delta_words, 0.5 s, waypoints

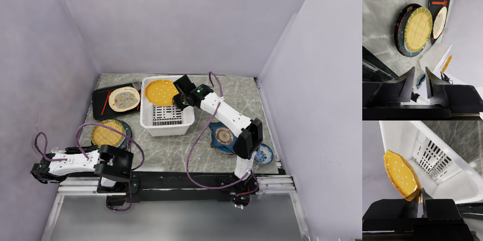R -9 735 537, -21 80 55, 49 58 -66, 9. L -385 795 302, 7 62 78, 4 -79 62, 32. Camera 959, 2 86 51, 100 -3 0

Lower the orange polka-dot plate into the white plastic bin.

R right 5 up 2 away 7 tipaway 3 cw 4 tipright 3 close 9 L right 0 tipright 1 close 1
